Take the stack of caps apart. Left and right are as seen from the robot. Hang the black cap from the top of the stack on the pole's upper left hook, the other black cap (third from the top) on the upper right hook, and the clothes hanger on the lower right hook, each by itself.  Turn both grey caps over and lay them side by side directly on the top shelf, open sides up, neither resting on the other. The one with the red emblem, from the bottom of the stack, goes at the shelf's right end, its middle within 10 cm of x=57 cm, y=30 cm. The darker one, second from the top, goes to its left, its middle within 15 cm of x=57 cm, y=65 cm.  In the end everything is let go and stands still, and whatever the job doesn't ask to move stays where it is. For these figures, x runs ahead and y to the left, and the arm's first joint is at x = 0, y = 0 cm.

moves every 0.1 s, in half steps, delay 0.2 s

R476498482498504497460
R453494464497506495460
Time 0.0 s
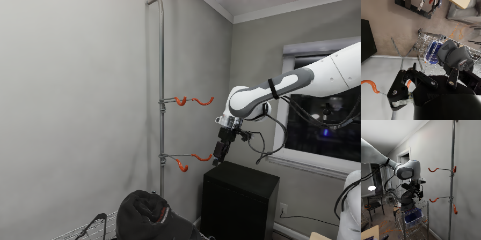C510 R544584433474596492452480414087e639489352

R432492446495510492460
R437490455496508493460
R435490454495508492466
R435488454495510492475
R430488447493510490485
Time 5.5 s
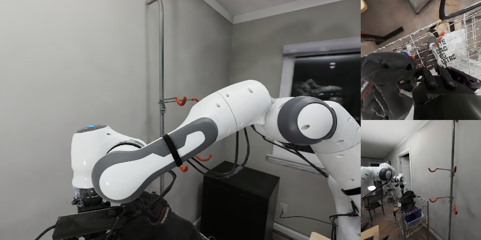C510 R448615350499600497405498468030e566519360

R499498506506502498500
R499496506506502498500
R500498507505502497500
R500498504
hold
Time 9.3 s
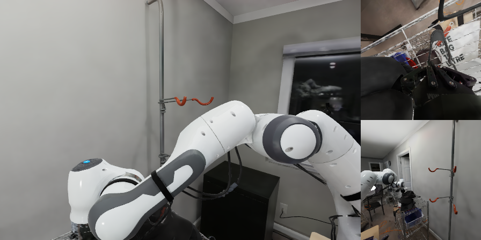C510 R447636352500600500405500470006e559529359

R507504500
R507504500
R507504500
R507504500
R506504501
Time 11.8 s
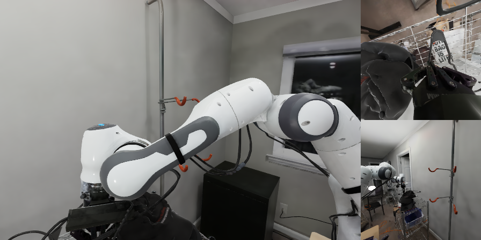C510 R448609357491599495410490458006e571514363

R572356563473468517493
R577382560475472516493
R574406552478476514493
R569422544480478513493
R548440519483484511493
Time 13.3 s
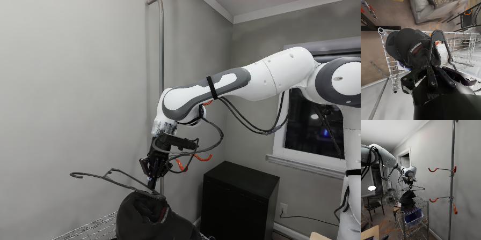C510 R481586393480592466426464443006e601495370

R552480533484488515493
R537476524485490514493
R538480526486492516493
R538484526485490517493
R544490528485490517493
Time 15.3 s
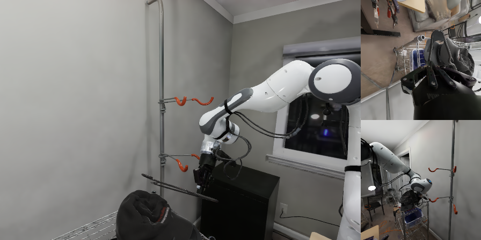C510 R525610419471579446434443451006e610494377

R520516542489500524493
R508508538491498523493
R511510543491500523493
R512514545492500524493
R518518550493502526493
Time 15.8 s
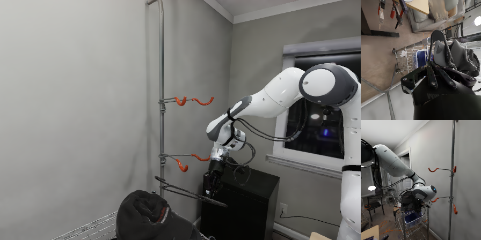C510 R536620424467575443436437455006e610496383

R507510543494502523493
R509512547495504525493
R509514551495504525493
R517518556496504527493
R508510552497504525493
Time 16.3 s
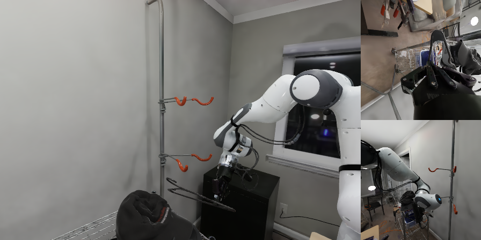C510 R546628429461571441438433460006e610499390

R511512557497506528493
R511514562498508530493
R518518569498510530493
R505508563498508527493
R506508572500510529493
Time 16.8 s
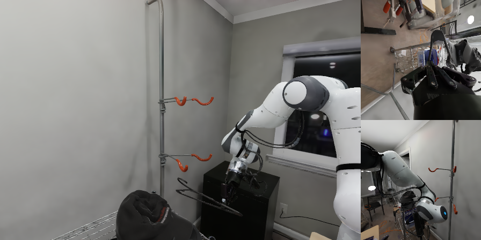C510 R555636434454567442441428464006e611502396

R507510581502514532493
R514514591504516536493
R502506580503512531493
R504506588504516533493
R502506596506520534493
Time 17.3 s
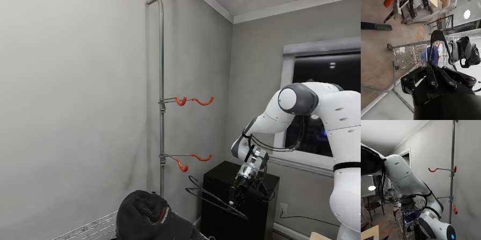C510 R566643441442560446445421472006e615507405

R504506602506522534493
R510508612508526538493
R511510621509530540493
R503504612509526537493
R500504619509530537493
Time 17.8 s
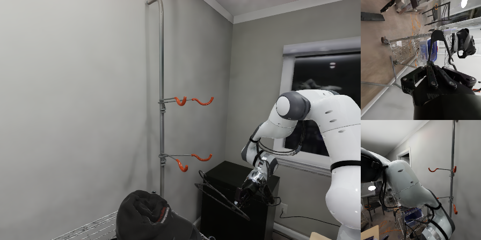C510 R572648450429554455450416479006e619513412

R498502625511534538493
R488494610510526534493
R488494615511530536493
R485492617512532537493
R480488606513528535493
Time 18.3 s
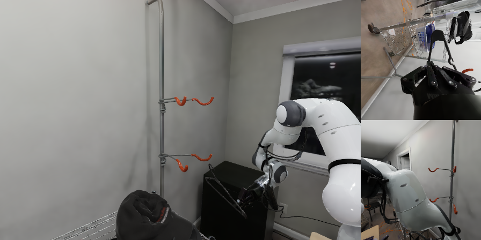C510 R578653463414542472459409489006e625522421

R479488604513528535493
R477484601512526533493
R476482599512526533493
R478480591511522528493
R477478586513520527493
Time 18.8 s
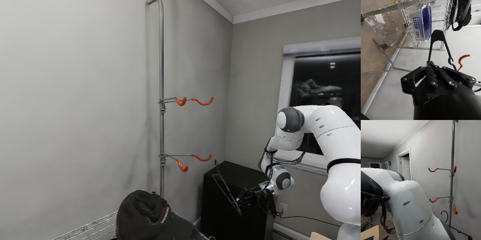C510 R578655472406533487468405496006e630528425

R477476582513518525493
R475474580513518525493
R476474577513518525493
R478474576513518525493
R479474575513518525493
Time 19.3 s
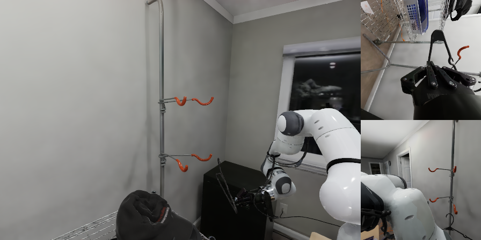C510 R577657478403525498475403501006e632532427

R482474571514514522493
R483472566515510519493
R485470562515508516493
R484466560517506515493
R485466557517506515493
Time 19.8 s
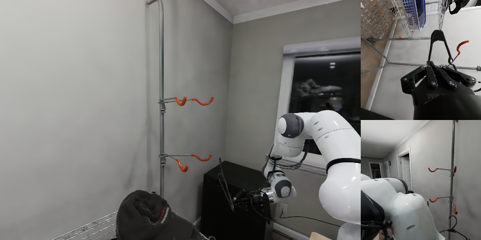C510 R576658480402521503479402504006e633535429

R485466557517506515493
R489474550515504512493
R494484535510504508493
R499492520505502504493
R500498507
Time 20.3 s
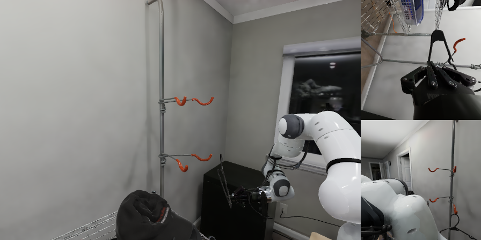C510 R574655486401516506484401499006e634536429

hold
hold
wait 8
R471498507498508504493
R441496516497516509493
R438500514497516509493
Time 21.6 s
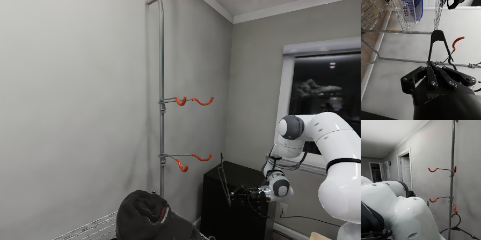C510 R574654488401514508486401497006e635538430

R425508513495516508493
R421514518496516505493
R442516514497512502493
R439516513499508498493
R438516514500504496493
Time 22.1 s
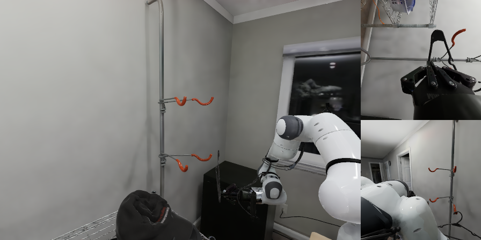C510 R560651492402505518495400501006e632538430

R428516518501502494493
R420516520501500494493
R438518518501500494493
R448526519501500494493
R455532519500502493493
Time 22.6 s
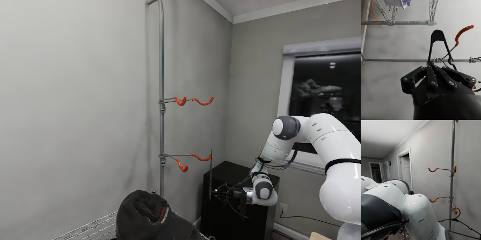C510 R548651493402505519496400501006e627540431

R469530515
R473538513
R479542511
R482546512
R486542511
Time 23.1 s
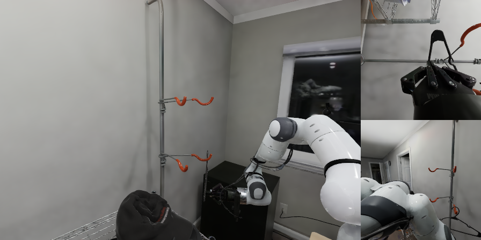C510 R543654494402506520495400502006e624542432

R487540513
R487536513
R487536513
R486536511
R486538511
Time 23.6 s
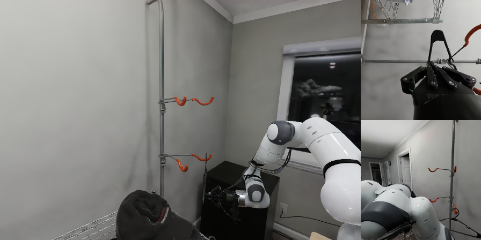C510 R541658495402506520495400502006e623546433

R488534510
R489528509
R492522510
R494518509
R494518509
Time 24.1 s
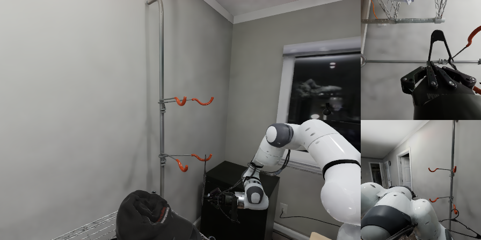C510 R540660495402506520495400502006e623548433

R494518509
R493514507
R495510503
R497506502
hold
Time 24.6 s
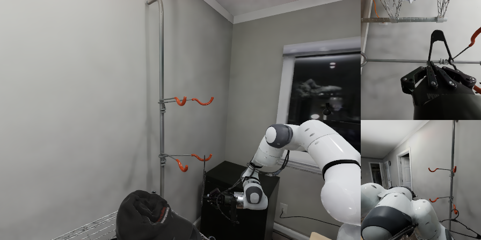C510 R540662496402507520493400502006e622549434

hold
hold
hold
R502498499498500501533
R502498499498500501533
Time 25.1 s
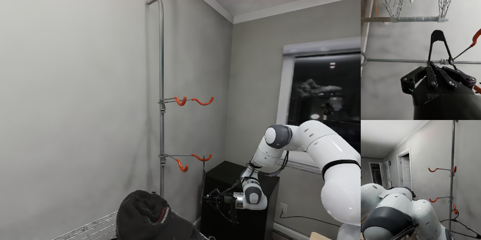C510 R539663496402508520492400501006e622550434

R502498499498500501531
R502498499498500501522
R502498499498500501513
hold
hold
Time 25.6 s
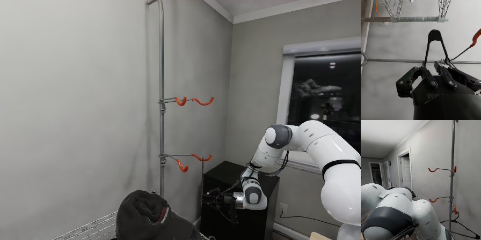C510 R539663496402508520492400501037e622550434

hold
hold
hold
hold
hold
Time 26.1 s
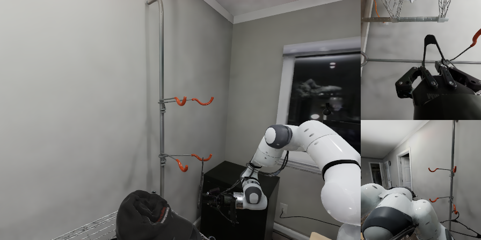C510 R539663496402508520492400502039e622550434

hold
R531496492
R560494485
R566492484
R582488476
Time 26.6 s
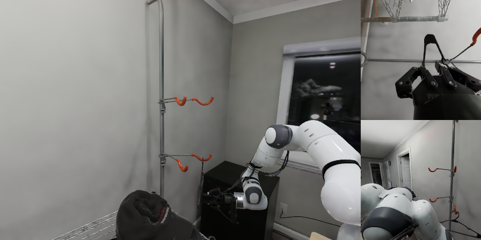C510 R542663497403508521493400503039e624550434

R586482468503494501500
R574480467504492500500
R547480470460496509500
R521480474418500517500
R504482476383500525500
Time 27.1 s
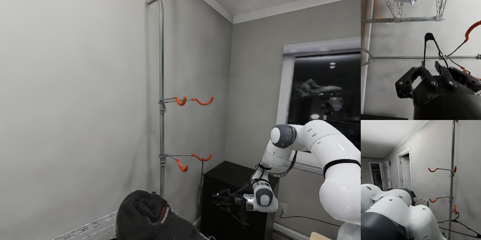C510 R555664496403507523494400506039e629549434

R496482479368502528500
R495482482360502531500
R498484482358504530500
R502486484355504529500
R504488483354504528500
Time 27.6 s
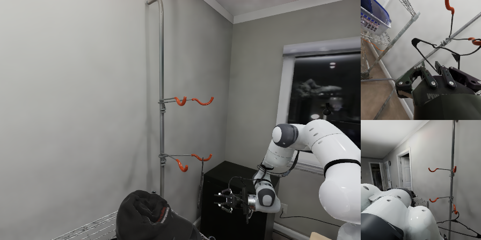C510 R556663494403506522514439578039e631548434

R505490485352504529500
R503492486351504527500
R502494484351504527500
R500496486351504527500
R501484457389494512487
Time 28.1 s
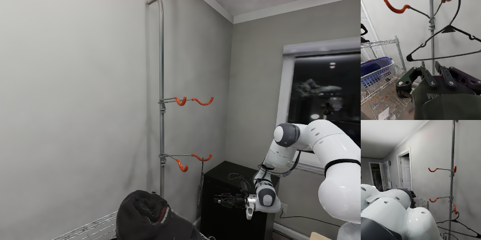C510 R557662494403505522523522595039e633548434

R499474429428486499487
R499464406455478489491
R500466422475482487500
R499462417480480484500
R496462410482478483500
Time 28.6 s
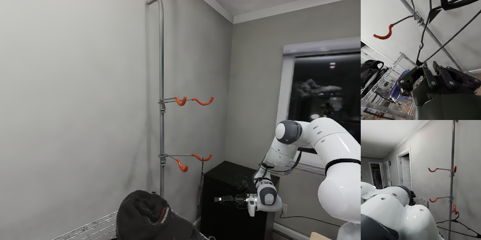C510 R556659486401508515516574566027e633543432

R492460396481476481500
R494470416486480483500
R492466414488480482500
R494464409486478483500
R494460399485476481500
